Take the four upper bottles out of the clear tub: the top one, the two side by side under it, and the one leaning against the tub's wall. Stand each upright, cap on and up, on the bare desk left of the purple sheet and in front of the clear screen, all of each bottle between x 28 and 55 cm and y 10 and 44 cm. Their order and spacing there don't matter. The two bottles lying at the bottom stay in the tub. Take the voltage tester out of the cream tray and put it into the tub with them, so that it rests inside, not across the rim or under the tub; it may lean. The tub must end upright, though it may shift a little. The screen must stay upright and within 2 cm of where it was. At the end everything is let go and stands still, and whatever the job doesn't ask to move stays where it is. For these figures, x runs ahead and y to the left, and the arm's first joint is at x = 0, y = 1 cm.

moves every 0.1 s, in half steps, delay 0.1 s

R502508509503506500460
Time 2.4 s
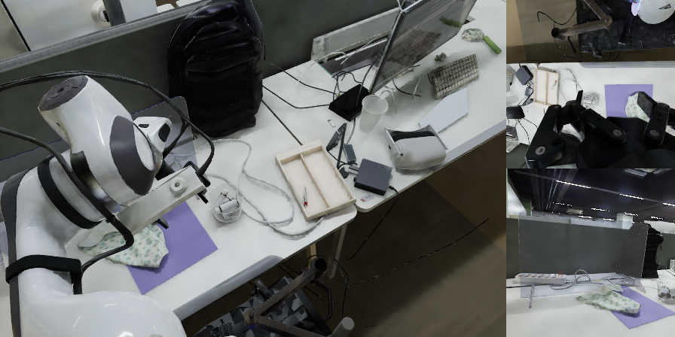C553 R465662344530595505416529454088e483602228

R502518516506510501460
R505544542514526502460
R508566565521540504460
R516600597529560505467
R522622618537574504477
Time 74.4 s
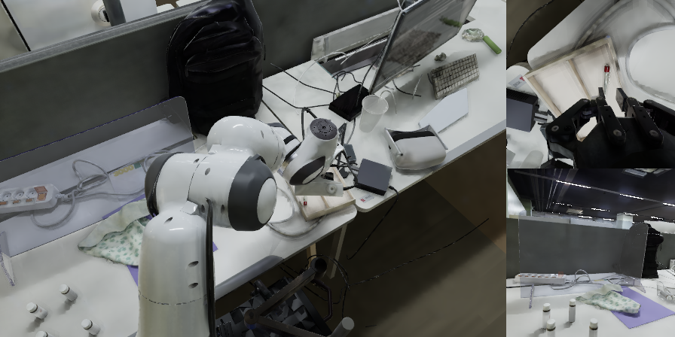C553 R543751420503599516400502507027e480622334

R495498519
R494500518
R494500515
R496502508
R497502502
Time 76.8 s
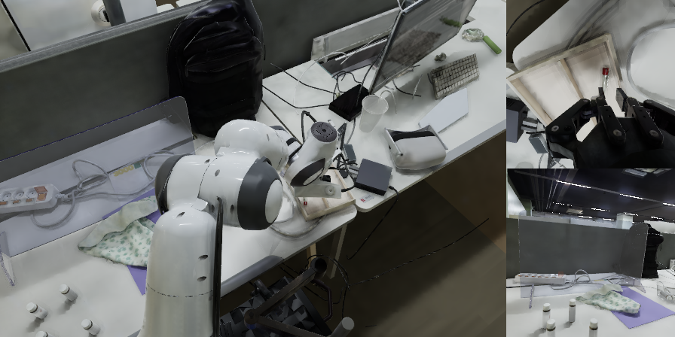C553 R541760421500599514400499505027e483628337

R512540524508502497500
R510532523508502497500
R509526521509502498500
R508522519509502498500
R509522518509502498500
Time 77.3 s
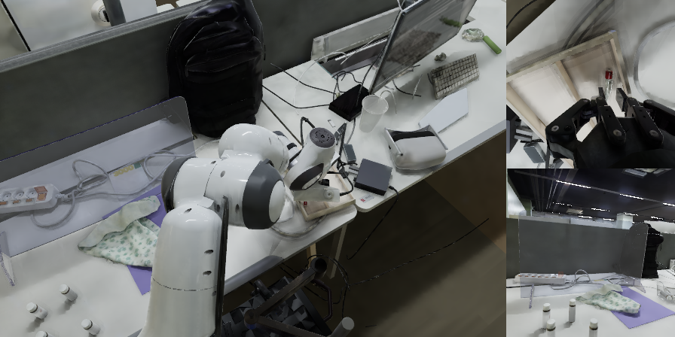C553 R542766423500599514400499505027e484632339

R510516515508502497500
R508514517508502497500
R508508517508502497500
R507506515508502497500
R507504515508502497500
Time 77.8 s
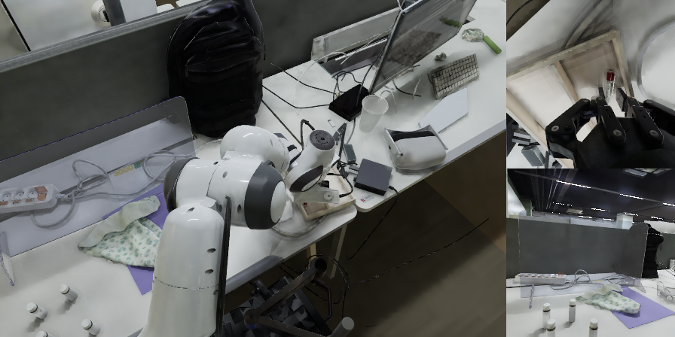C553 R542768423500599514400499505027e484634340

R507504515508502497500
R506506511506502498500
R503504508
R502504503503500500473
R501502502500500500473
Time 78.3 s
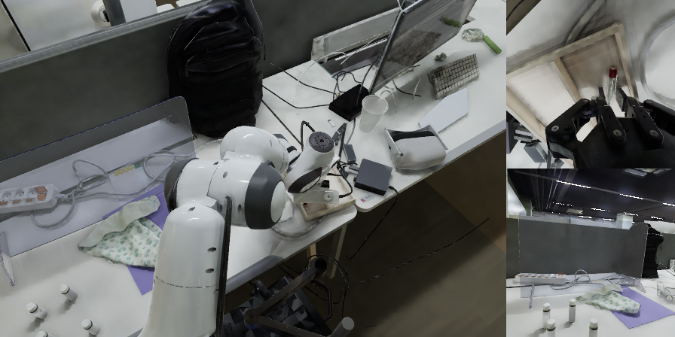C553 R543768425502599517400501506026e484634340

R500502500500500500475
R500502500500500500485
R499502498498500501491
R499502498498500501491
R497488500498500501491
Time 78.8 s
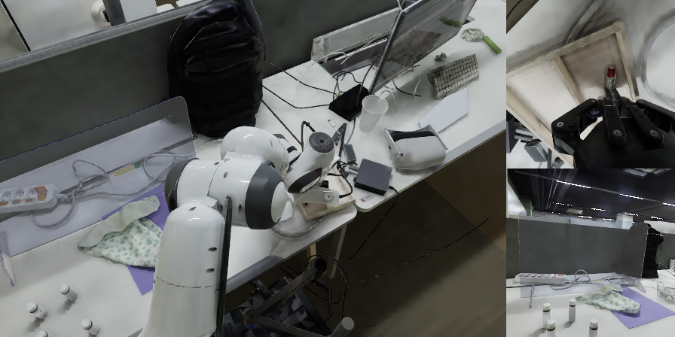C553 R543769425502598518400501506008e484634340

R493474498
R488434497
R479394493
R463368486498498501491
R444358475
R412384460495494504491
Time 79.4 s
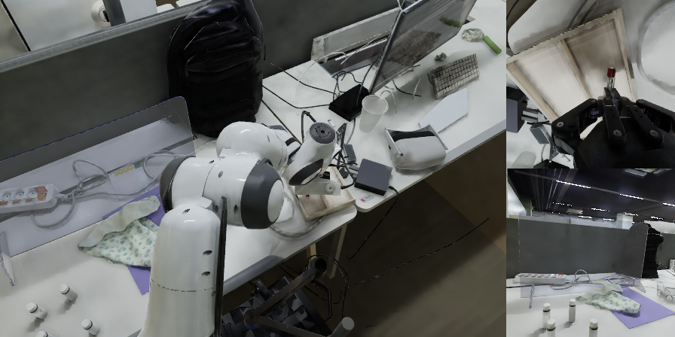C553 R543758429503598521400502504008e482630338

R388416449494490505491
R350444438495482504491
R327458431497476502491
R306460430498472501491
R296458430503468500491
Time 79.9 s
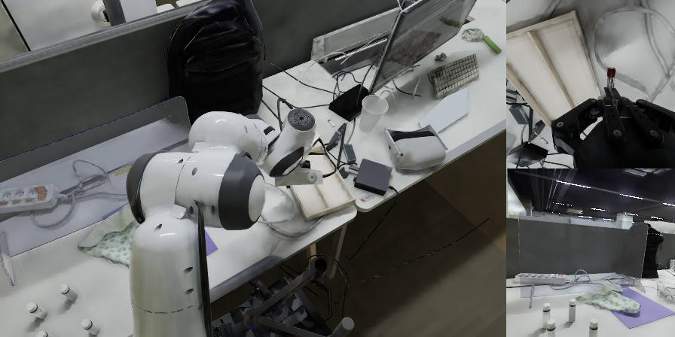C553 R521746427499598522400500495008e474617330

R299456430504466499491e456416407
R307454429504466499491
R337468430504470499491
R365480434503476500491
R408496443502484499491
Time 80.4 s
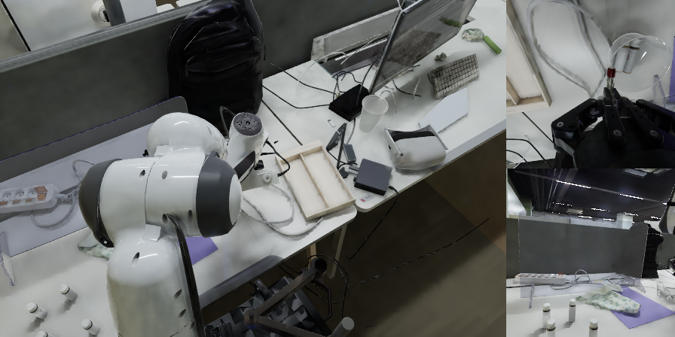C553 R485742422493597524403499475008e465608321

R441510452500488497491
R473508460500492497491
R489502468
R497496474
R500492477
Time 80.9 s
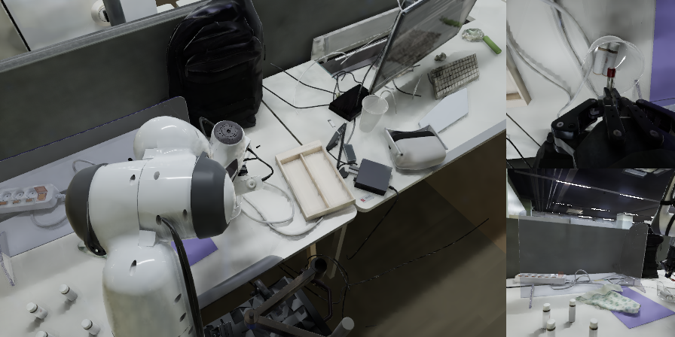C553 R475744419492597525405500468008e463606318

R498492478
R498492478
R496490483
R497490490
R496494495
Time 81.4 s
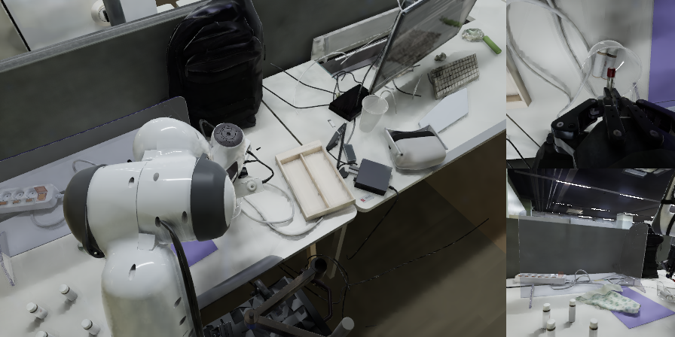C553 R476743416492597525405501468008e463605317

hold
hold
R500504503
R502504503
R502504503
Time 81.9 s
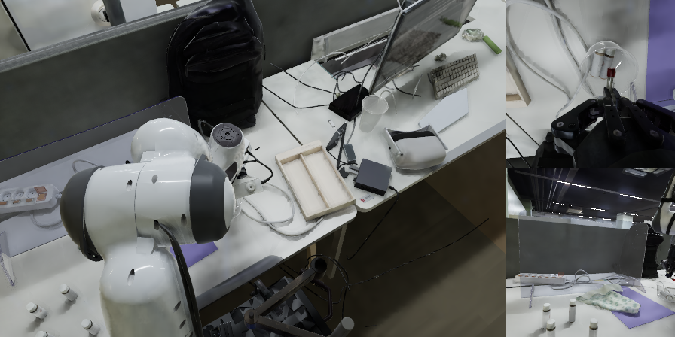C553 R475742415492597525405500468008e463604316

R502504503
R502504503
R502504503
R502504503
R501504504
R500504503
R500504503
R501504504
R501502504
R501500504
R499500506
R499498506
hold
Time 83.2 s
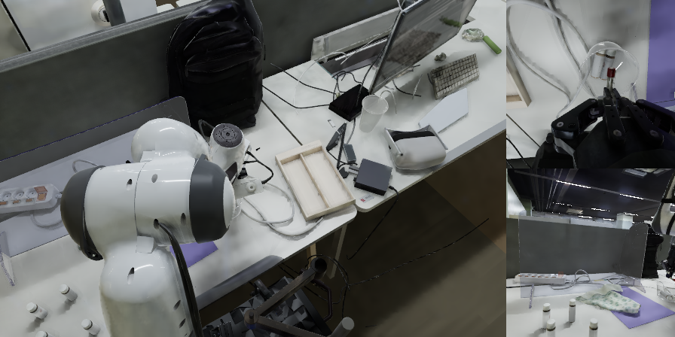C553 R475743415492597525405500468008e463604316

hold
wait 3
R500506497498502501491
R502512499
R502528499497506500491
R501544502497508500491
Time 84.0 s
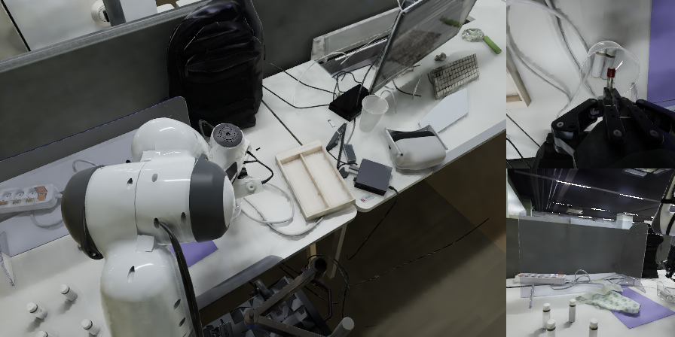C553 R475743416492597524405500468008e463605317

R501560502496512498491
R501568504496514498491
R498560507496512498491
R496554508497512500491
R497544510497510500491
